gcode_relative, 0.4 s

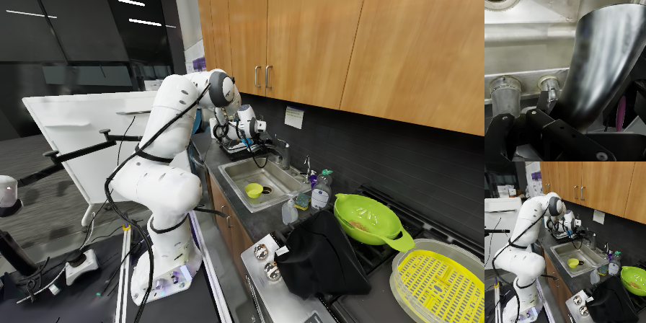R 638 467 298, 46 24 -85, -5 97 25, 88. Camera 38 -426 760, 40 78 -47, 88 -48 -4

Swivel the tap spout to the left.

G91 G1 X0.1 Y-0.8 Z0.0 A0.0 B0.0 C0.0 S87.8
